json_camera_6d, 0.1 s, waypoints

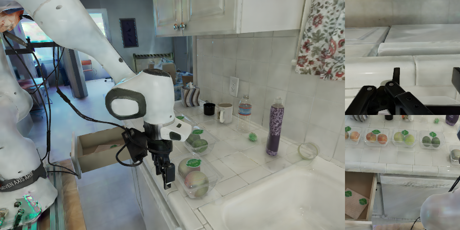R -29 207 626, 5 92 39, -41 -34 85, 67. Camera 489, -6 -92 -38
{"arm": {"position": [-0.029, 0.207, 0.626], "rotation": [-0.912, 0.197, -0.359, -0.407, -0.339, 0.848], "gripper": 0.067}}

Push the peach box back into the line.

{"arm": {"position": [0.033, 0.208, 0.652], "rotation": [-0.904, 0.210, -0.372, -0.423, -0.326, 0.845], "gripper": 0.068}}
